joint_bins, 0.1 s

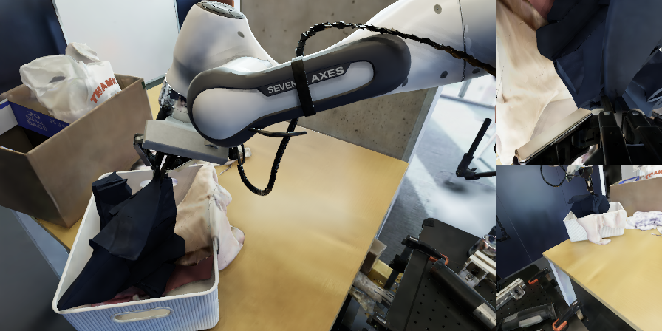R joints 13 45 7 -69 2 138 54, 810 282 281, 35 23 -91, 56 72 41, 9. Camera 362 540 689, 49 -60 -63, -77 -63 0

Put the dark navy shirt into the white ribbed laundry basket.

127 128 128 128 129 128 126 0
